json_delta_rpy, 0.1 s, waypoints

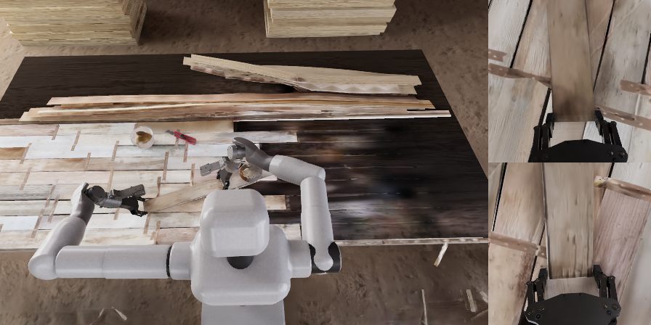R 425 94 15, -12 35 -93, 95 32 0, 71. L 314 443 24, 16 -48 -86, -95 -31 0, 61. Camera -151 -12 1224, 50 -1 -87, -2 -100 0

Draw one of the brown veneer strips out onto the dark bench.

{"right": {"position": {"x": 0.1, "y": 6.0, "z": 2.0}, "rotation": {"roll": -0.3, "pitch": -0.6, "yaw": 0.1}, "grip": 1.00}, "left": {"position": {"x": -2.7, "y": 7.1, "z": 0.3}, "rotation": {"roll": 0.2, "pitch": 0.3, "yaw": 0.3}, "grip": 0.48}}
